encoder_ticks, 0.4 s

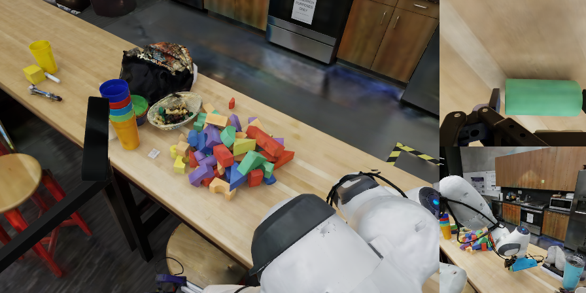R joints 14 -19 -46 -157 9 148 -84, 378 -161 18, 20 21 -96, -71 70 0, 87. Camera -192 -5 883, 62 29 -73, 43 -90 0
2212,1835,1523,260,2148,3734,1095,87

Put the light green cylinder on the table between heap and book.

2095,1716,1606,295,2050,3581,1167,88
